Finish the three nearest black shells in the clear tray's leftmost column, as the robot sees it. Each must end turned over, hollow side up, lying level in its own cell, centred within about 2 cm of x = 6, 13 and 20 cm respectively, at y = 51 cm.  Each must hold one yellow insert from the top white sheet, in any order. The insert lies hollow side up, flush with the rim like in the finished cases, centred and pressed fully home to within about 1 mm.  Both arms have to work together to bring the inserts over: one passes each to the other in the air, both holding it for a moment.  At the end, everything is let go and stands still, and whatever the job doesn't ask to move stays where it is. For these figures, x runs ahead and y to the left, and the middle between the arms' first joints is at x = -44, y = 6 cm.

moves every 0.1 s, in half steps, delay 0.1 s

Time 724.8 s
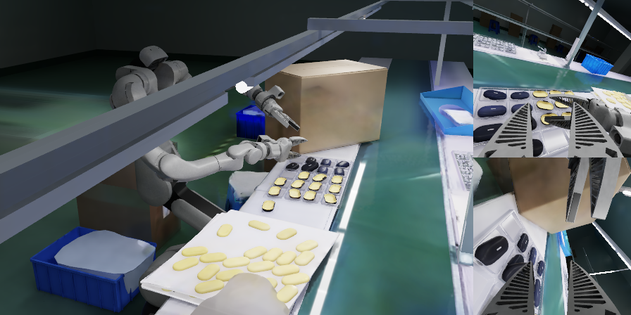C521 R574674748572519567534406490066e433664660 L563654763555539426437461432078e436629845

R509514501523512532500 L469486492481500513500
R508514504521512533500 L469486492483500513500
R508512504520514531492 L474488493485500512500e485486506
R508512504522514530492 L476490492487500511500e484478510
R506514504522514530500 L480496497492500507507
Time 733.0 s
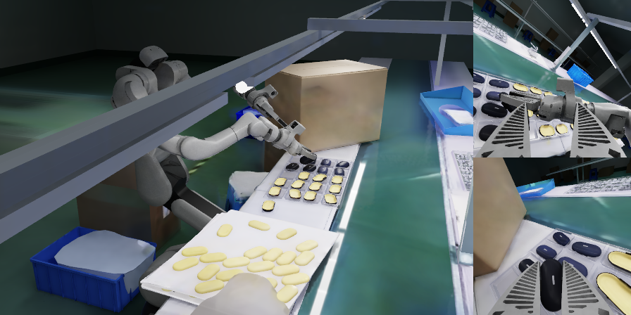C521 R586685753570552549542525413039e450651683 L551648760549531418445438444088e429625847

hold
R500500500500500500490
R497484499499492492504
R495468498496486484500
R487464494495480476500
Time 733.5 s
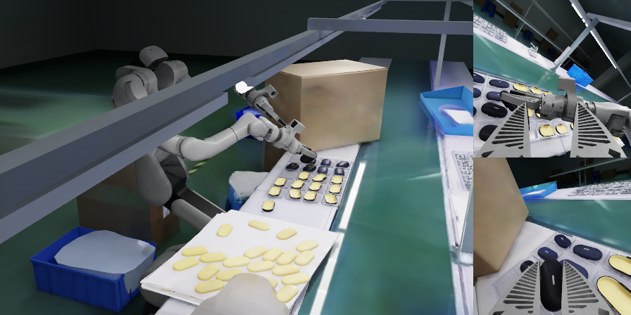C521 R586681753571548552547522415039e450653679 L551648760549531418445438444088e429625847

R481462494496476472500
R476470487495474470500
R474474488495476470490
R472478489497478469490
R470480494499476468504
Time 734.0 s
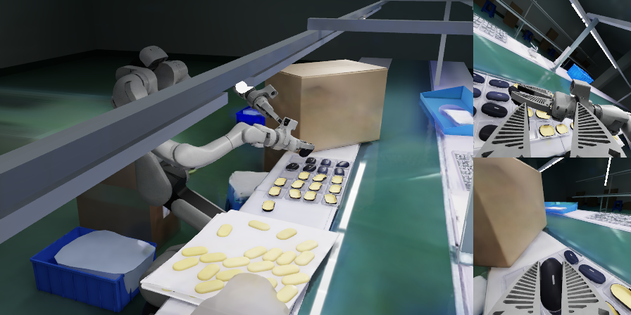C521 R581672752569532565567506426039e446657665 L551648760549531418445438444088e429625847

R466486493499476468500
R466488493499478468500
R464490496499480468500
R463492497501480468500
R459490498503480469500
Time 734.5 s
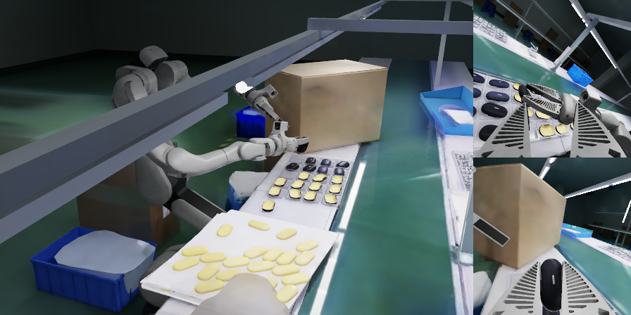C521 R573665751561510579579481442039e441659656 L551648760549531418445438444088e429625847

R459490498503480469500
R454486498505482466500
R453482500507482466500
R454482502507484472500
R458480503506488475500
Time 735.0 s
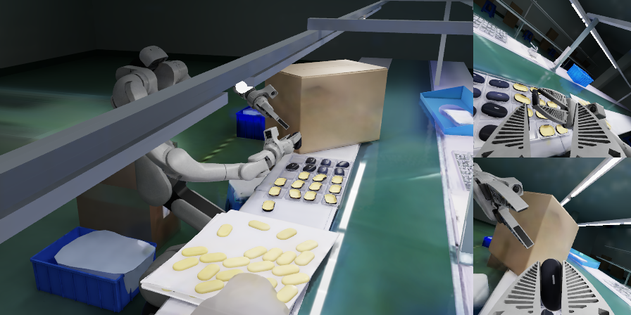C521 R564660750549491587579462451039e440660656 L551648760549531418445438444088e429625847

R475486503490496461500
R489498506474504448500
R499496503468510435500
R497494503476506453500
R498492501477506455500
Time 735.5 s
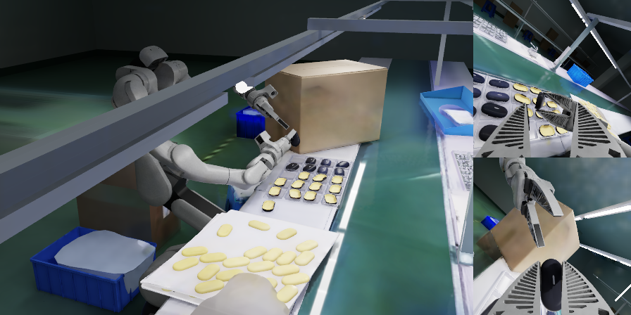C521 R560658750545487588555426461038e445657658 L551648760549531418445438444088e429625847

R498498501478506459500
R501492497478508451500e507494495
R500496500480506456500e503496497
R498494501474508446500
R498498501477506455500
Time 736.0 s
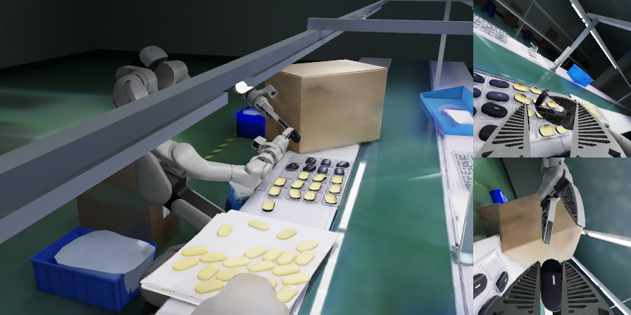C521 R559658751545487589516404478038e446656656 L551648760549531418445438444088e429625847

R506492493473510444500
R504502499459514419500
R504494494455516408500
R502492495455516408500
R500494496455516406500
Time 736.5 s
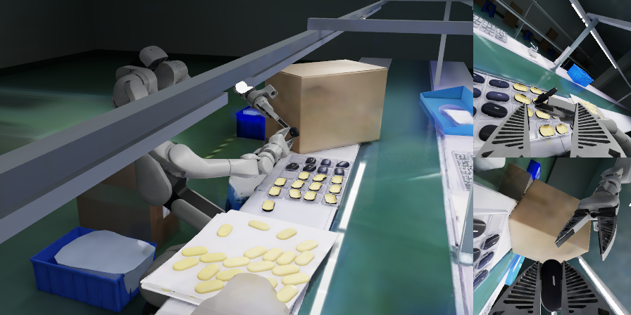C521 R559658751545488589451414513038e443656651 L551648760549531418445438444088e429625847

R501494497455516406500
R501492497457516407500
R497492499457514407500
R497494499461512416500
R501492497466512425500
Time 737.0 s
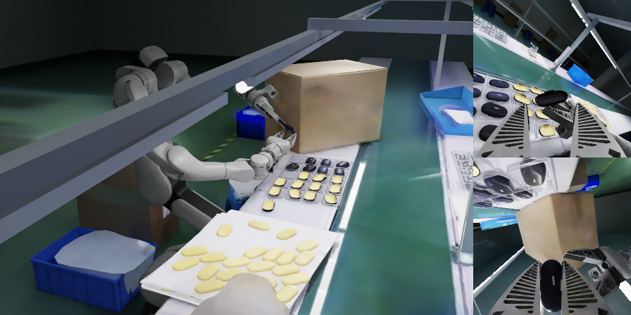C521 R559659751545488588411491545038e440658648 L551648760549531418445438444088e429625847

R502490499475510445500
R500490500484506463500
R500494500493502481500
R498494501
R497498503
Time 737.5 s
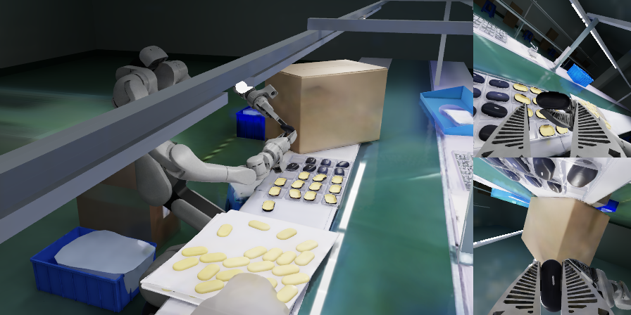C521 R560658750546486588418531548038e442657650 L551648760549531418445438444088e429625847

R497498503
R497498503
R497498503
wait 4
L507502489500500496500
L511506477501502491500
L516506468502504489500
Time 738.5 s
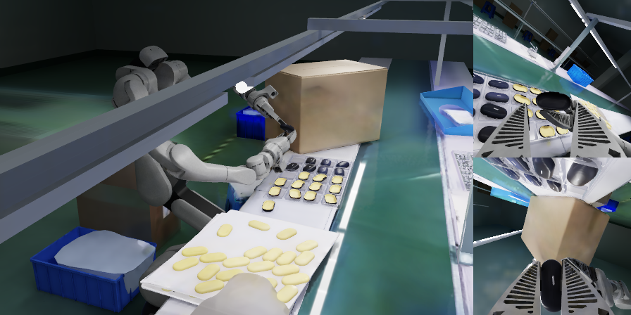C521 R559658750546486588418531548038e442657650 L552648758549530418444439444088e429625847

L519504470502502489500
L516500475502502489500
L514500480502502493500
L511502483
L510504488
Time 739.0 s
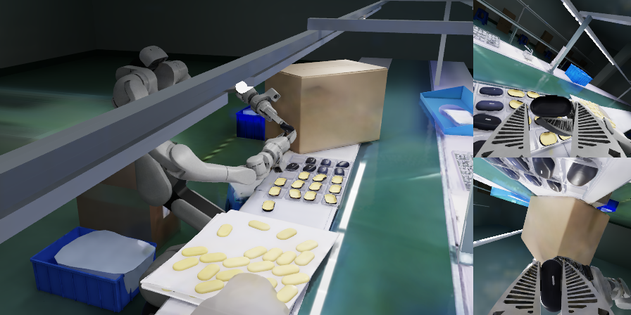C521 R559658750546486588418531548038e442657650 L555650751549527417438444445088e432628846

L509504490
L509502495
L509500495
L508502493
L508502493
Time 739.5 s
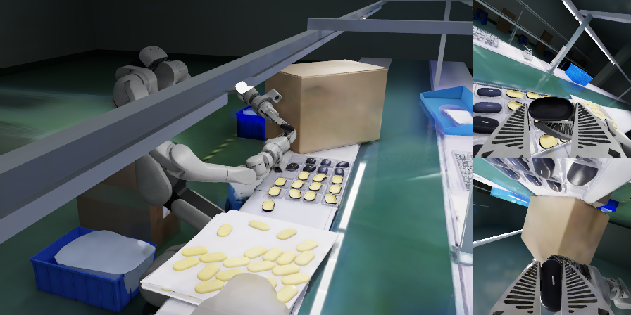C521 R559658750546486588418531548038e442657650 L556650749549528417438445445088e434628846

L506500493
L505500496498498501484
L504500499498498501484
L502498499500500500489
L502500499500500500490
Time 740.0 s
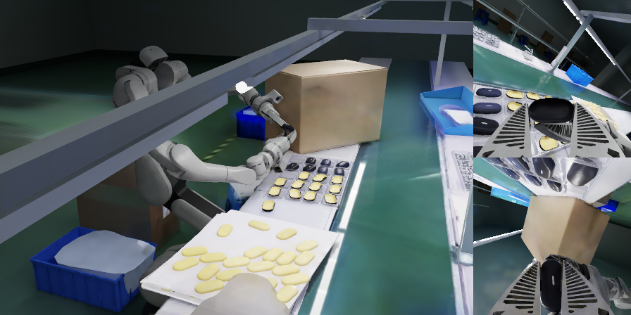C521 R559658750546486588418531548038e442657650 L557651748549528418438444444084e435629845

L502500499500500500490
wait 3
R498502501500500500528
R498502501500500500528
R500502500501500502516 L506496511
L509492520
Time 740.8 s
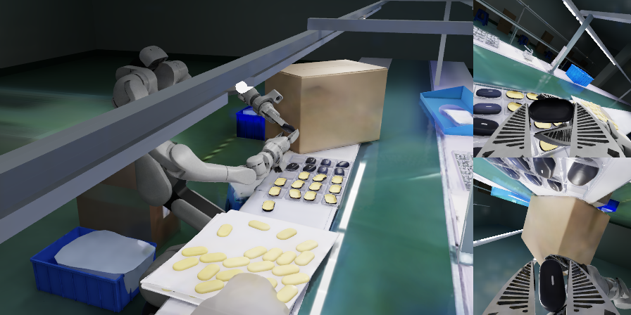C521 R559657750546486588418531548064e442657650 L558651748550527418438444444084e436628846

L515492535
L519498546
L527512556504498499490
L528522560506496498490
L530532557513490495490
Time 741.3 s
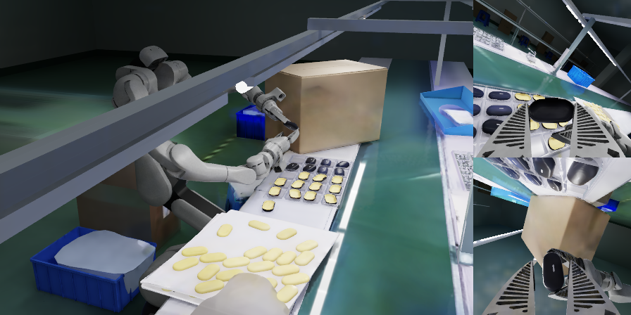C521 R559657750546486588418531548064e442657650 L562651758550528418438445444084e437626846

L529540555521484492490
R509508501494500502500 L522546549526482490490
R519516499491500503500 L518552544529480492490
R528522500485512506500 L516556539532480495490
R530530502479524508500 L516556537533482496490
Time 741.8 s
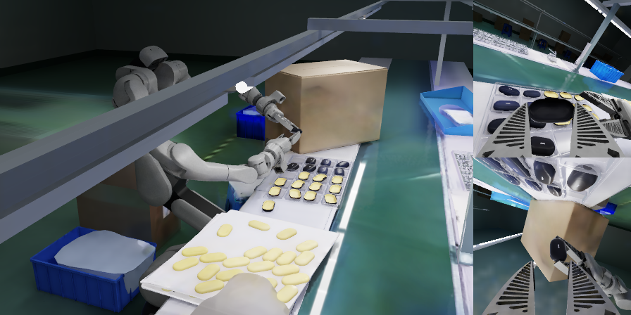C521 R563661751549492587418531549064e442657649 L570663772565541436447465423084e433626847

R528532500485528506500 L514558533533482498490
R527534499492530501500 L513560529534482500490
R521532505496524500500 L512560526533484503490
R517524511498518501500 L513560525531486503490
R510510509500510500500 L513558523527488503490
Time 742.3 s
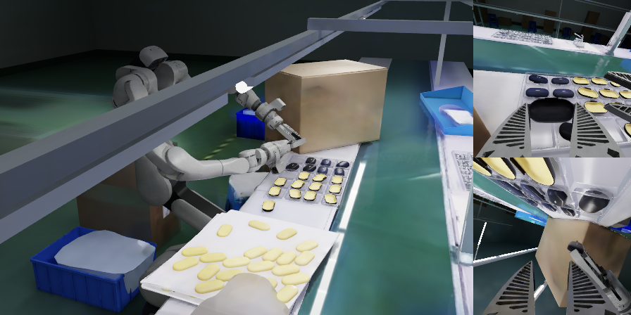C521 R569668751566500575429533563064e438658646 L574677780572556459459486410084e433627846

R502502506 L512556521525490504490
L508554516518494504490
Re509492490 L507548514511496502490
Re510490488 L506540515506496500490
R508488493 L506530511
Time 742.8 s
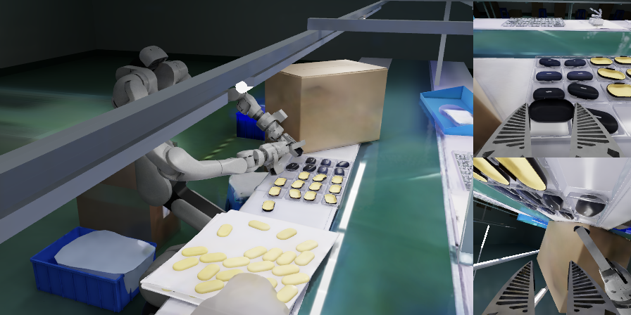C521 R569669752568501573431533564064e437659647 L575693783572564474466500406084e439628845

R503494497 L505524507
L500518506
L500510504500500500514
L499506503500500500507
L501504504
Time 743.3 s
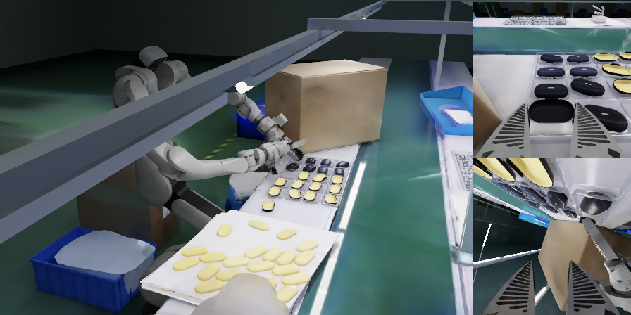C521 R570669752568500573431533564064e438658646 L576696784573563474466500406089e439629845

L500502504
L508486499
L518472496
L530472493501500497491
Re508492493 L531484493501500497491
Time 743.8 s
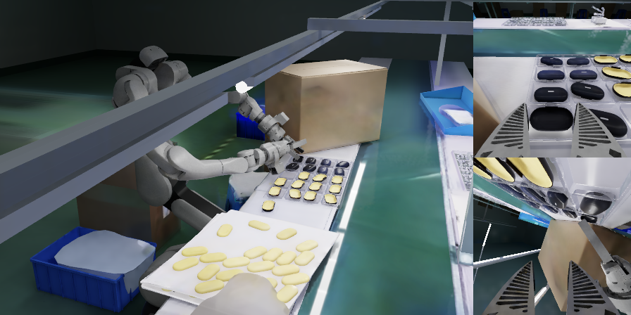C521 R569669752568500573431533564064e438658646 L578694783573563474466500406088e441629845

Re507492491 L527492492
R504496499 L523490494
L514494497
L510496498500500500493
L510500498501500502493
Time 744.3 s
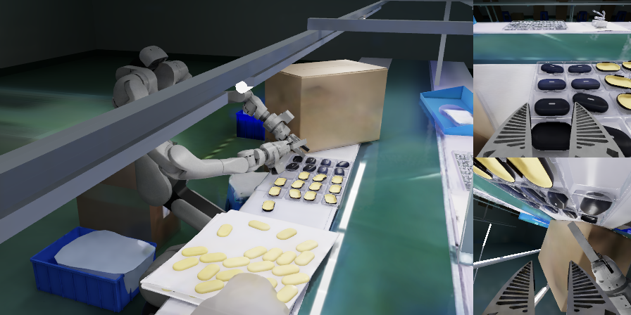C521 R570669752568500573431533565064e439657645 L584692782574562474466501406078e447629844

L509500497
L510498498e509508495
L510498498
L510498498
L508500499
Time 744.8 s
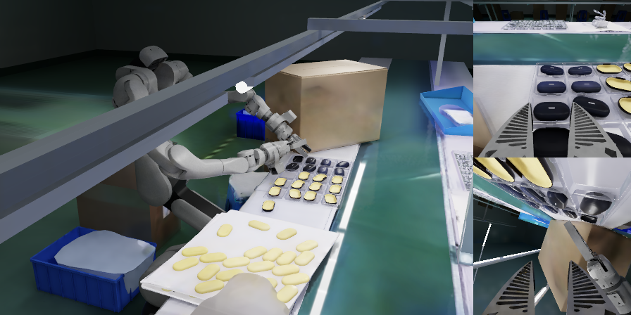C521 R570669752568500573431533564064e439657645 L587691780573563474466500406074e450630843

L505500502
L501500504
L500502504
L500502504
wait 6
L502510499
L504520499
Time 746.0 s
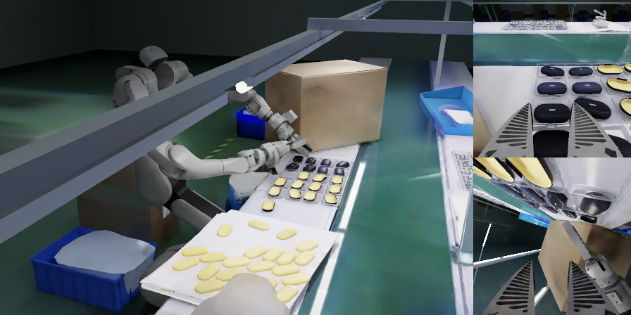C521 R570669752568500573431533564064e439657645 L587692781573563475466501406074e451630842

L505522496
L507516495497502497500
L505512496
L501510497
L500508496
